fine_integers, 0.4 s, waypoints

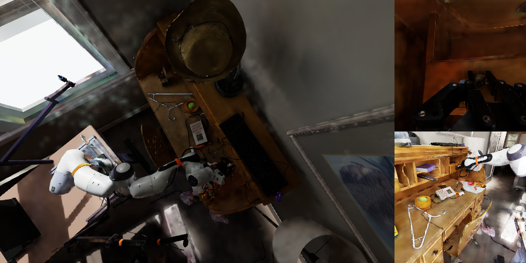R 741 -619 194, 75 -35 -57, 42 91 0, 21. Camera 595 -426 1302, 10 12 -99, 74 -67 0
74132,-61858,19442,4763,21361,-2437,2054

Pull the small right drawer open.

68173,-60560,19546,4777,21392,-2448,0
